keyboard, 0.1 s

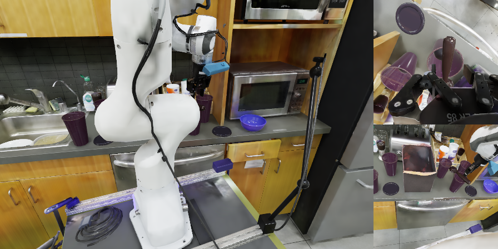R 49 343 924, -9 99 11, -74 1 -67, 57. Camera 710, 0 48 88, 100 0 0

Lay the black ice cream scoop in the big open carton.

> a1 f6 w1 x1
